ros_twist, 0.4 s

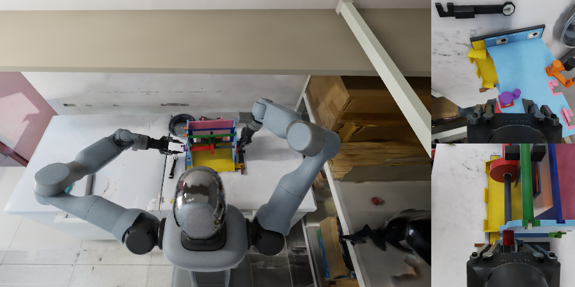R 490 -163 175, 1 26 -97, 100 5 2, 22. L 476 149 178, 17 -85 -50, 97 5 25, 50. Camera -174 -43 1177, 56 1 -83, 1 -100 -1

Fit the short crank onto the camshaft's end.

right_twist: {linear: {x: 0.000, y: 0.000, z: 0.000}, angular: {x: 0.00, y: 0.00, z: 0.00}}
right_gripper: {position: 0.000}
left_twist: {linear: {x: -0.011, y: 0.065, z: 0.041}, angular: {x: 0.00, y: 0.00, z: 0.00}}
left_gripper: {position: 0.050}
